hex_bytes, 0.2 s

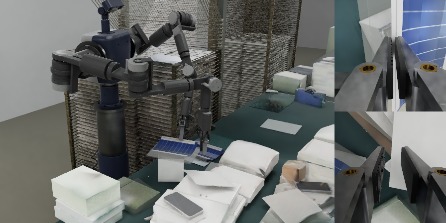R 167 745 1525, 0 100 1, 24 1 -97, 18. L 75 774 1727, -16 89 -43, -32 -46 -83, 3. Camera 951, 0 34 94, 100 0 0

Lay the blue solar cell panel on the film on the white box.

800800800800800800BD57F4801815800800800FFF
